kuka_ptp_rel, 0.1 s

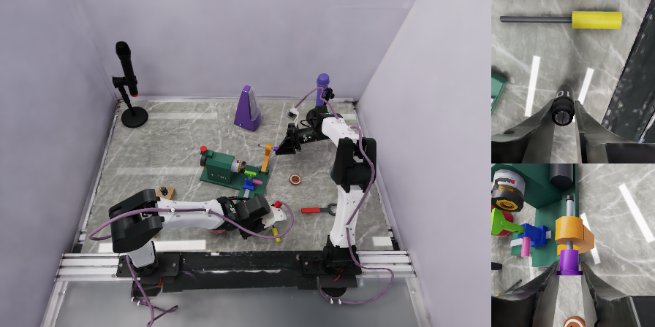R joints 2 126 95 -52 -68 -47, 412 -151 107, 2 93 -37, 81 -23 -54, 26. L joints -72 98 56 -20 2 3, 115 -43 53, 13 -48 -87, -96 -26 0, 22. Camera -165 17 978, 51 -4 -86, -2 -100 3

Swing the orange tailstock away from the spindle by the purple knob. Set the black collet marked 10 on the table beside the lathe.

R: PTP_REL {A1 0.00, A2 0.00, A3 0.00, A4 0.01, A5 0.00, A6 0.05}
R: GRIP(51.5)
L: PTP_REL {A1 -0.05, A2 -0.02, A3 -0.03, A4 -0.11, A5 -0.04, A6 -0.01}
L: GRIP(48.3)
